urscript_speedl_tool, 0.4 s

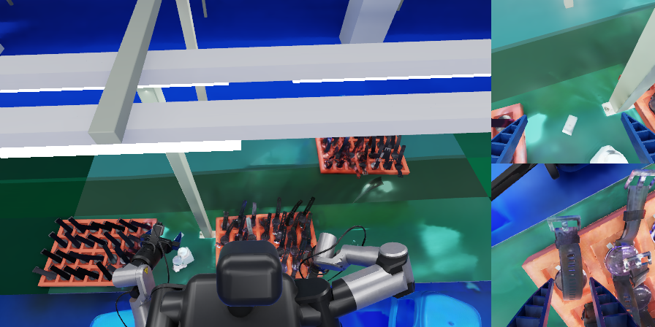R 280 1344 300, 0 100 0, -91 0 40, 39. L -368 1175 414, 18 59 78, 97 3 -24, 102. Camera 1409, -2 84 55, 100 2 0

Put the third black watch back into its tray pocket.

speedl(in_tool([-0.013, 0.014, -0.155, 0.01, 0.06, -0.05]), a=5) # right
rq_move(57) # right
speedl(in_tool([0.000, 0.000, 0.000, 0.00, 0.00, 0.00]), a=5) # left
rq_move(0) # left
